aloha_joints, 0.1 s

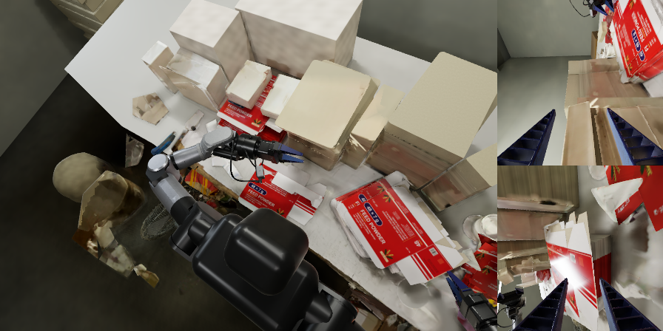R joints 9 -70 -22 -54 -133 89 -102, 293 -504 109, 61 60 -52, -31 -42 -85, 44. L joints -21 76 -23 -114 -10 -40 100, 370 81 275, 21 -98 0, 0 0 -100, 70. Camera 117 -117 1176, 14 35 -92, 54 -81 -23
[-0.366, 1.325, -0.405, -1.983, -0.173, -0.696, 1.753, 0.68, 0.150, -1.225, -0.385, -0.944, -2.316, 1.559, -1.778, 0.43]

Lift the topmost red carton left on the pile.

[-0.366, 1.325, -0.405, -1.983, -0.173, -0.696, 1.753, 0.68, 0.116, -1.196, -0.356, -0.905, -2.306, 1.562, -1.805, 0.40]
